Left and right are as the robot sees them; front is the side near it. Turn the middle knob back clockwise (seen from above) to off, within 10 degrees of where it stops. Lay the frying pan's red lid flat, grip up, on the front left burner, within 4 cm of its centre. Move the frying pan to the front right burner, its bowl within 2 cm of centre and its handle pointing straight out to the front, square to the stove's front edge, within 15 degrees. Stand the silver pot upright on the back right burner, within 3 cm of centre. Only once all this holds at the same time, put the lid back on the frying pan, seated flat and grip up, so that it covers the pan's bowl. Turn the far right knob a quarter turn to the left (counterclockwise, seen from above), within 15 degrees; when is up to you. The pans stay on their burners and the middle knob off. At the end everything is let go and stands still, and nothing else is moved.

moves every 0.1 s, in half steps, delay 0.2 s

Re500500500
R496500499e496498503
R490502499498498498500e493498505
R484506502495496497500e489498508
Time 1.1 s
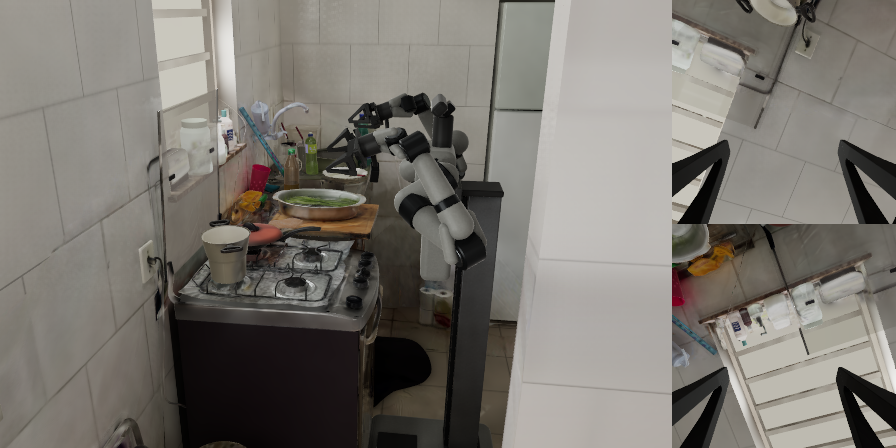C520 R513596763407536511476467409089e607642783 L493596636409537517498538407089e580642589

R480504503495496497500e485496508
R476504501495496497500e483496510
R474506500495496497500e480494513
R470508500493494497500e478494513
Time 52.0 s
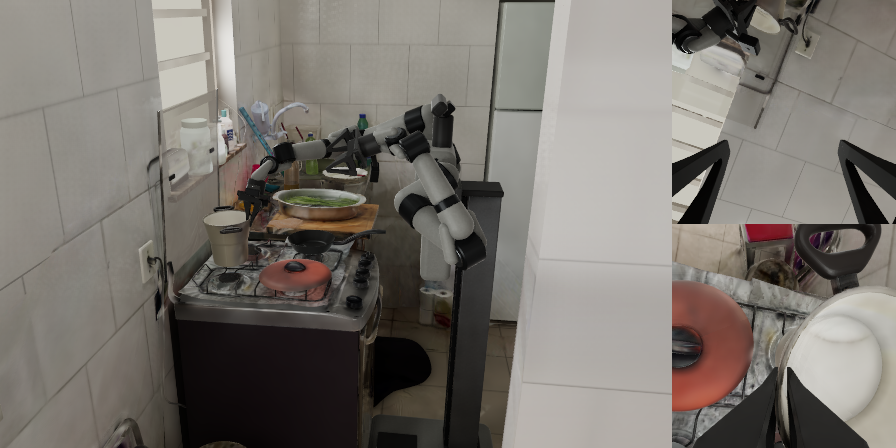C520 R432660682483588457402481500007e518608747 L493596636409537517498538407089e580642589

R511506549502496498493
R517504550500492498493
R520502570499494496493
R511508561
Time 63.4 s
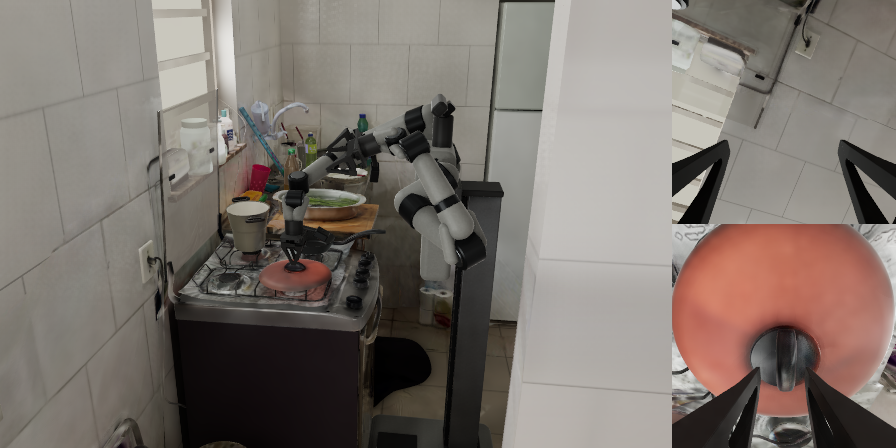C520 R467690677500600500483500401036e519611744 L493596636409537517498538407089e580642589

R500504500500500500477
R500504502500500500484
R498504502500500500484
R498502502500500500484
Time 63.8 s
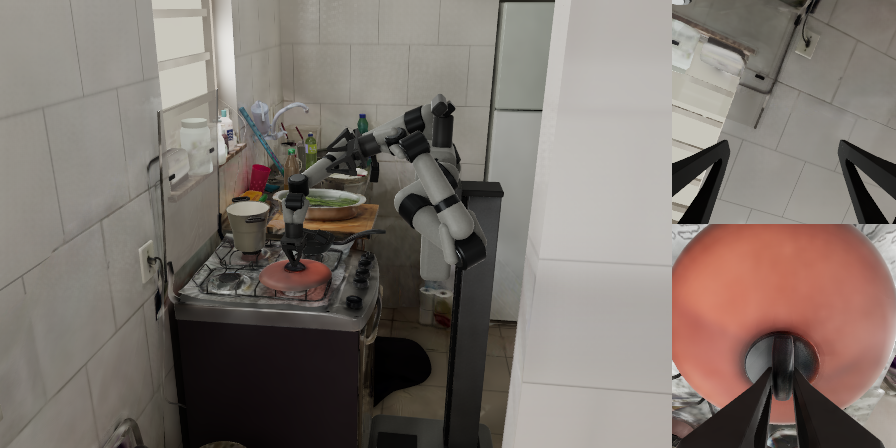C520 R467692677500600499484499401016e518612744 L493596636409537517498538407089e580642589

R504488501
R508472501
R514460500
R516458500
R507470505
R499486508
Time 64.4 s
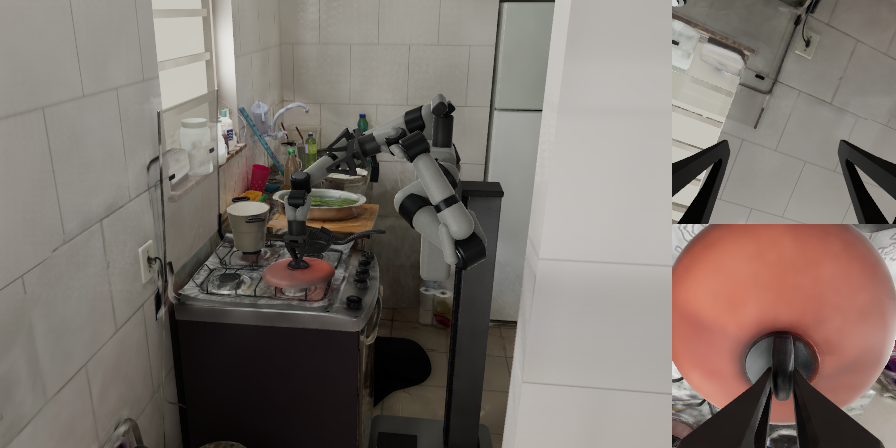C520 R470688675501600497485498401016e519611746 L493596636409537517498538407089e580642589

R497494508
R499496506
R499496506
R499494506
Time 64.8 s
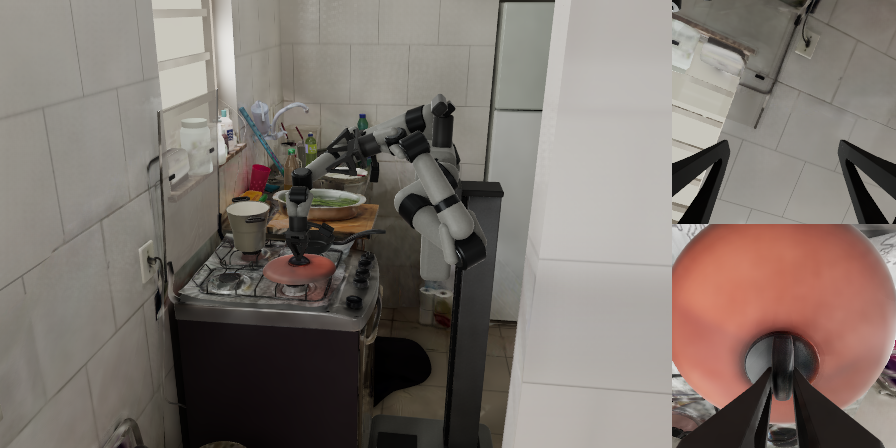C520 R471686675501600498485498401016e519609747 L493596636409537517498538407089e580642589

R499496504
hold
hold
hold
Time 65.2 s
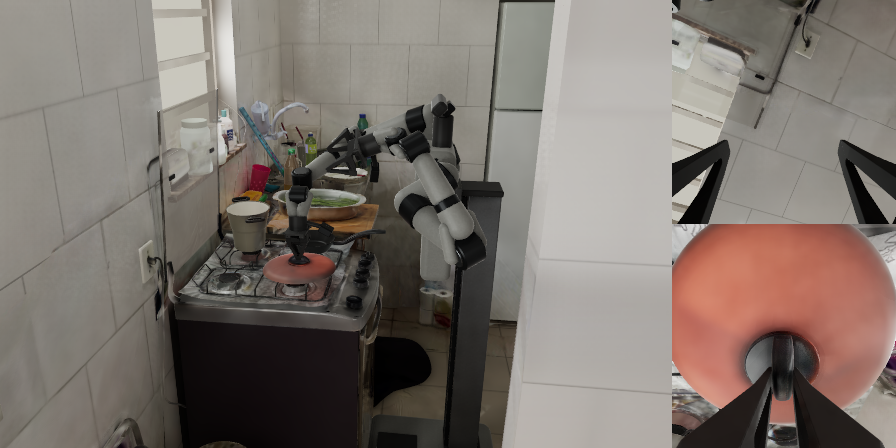C520 R471686676501600499484499401016e520608747 L493596636409537517498538407089e580642589

R501480510500502500490
R503462522502504500490
R503446552502506502490
R503440574501508504490
R503458589503510504490
R500478587502510502490
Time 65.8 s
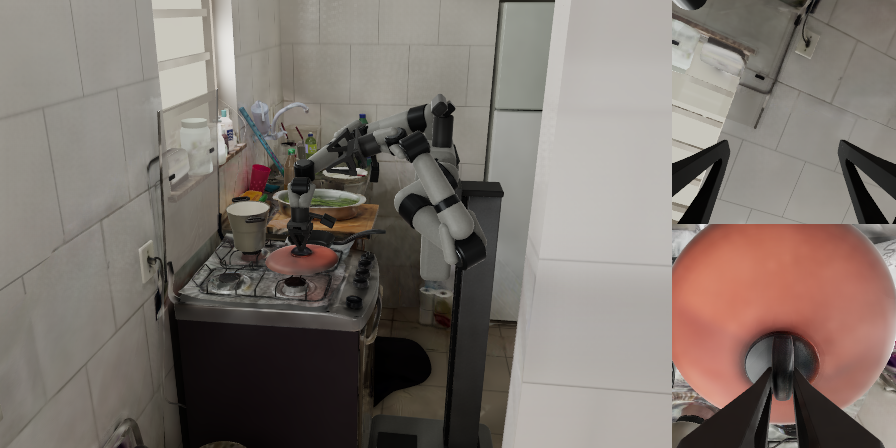C520 R473678682501600499482500402016e522604752 L493596636409537517498538407089e580642589

R504490572500506500490
R508500570500504500490
R510504569498506502490
R510506567498506502490
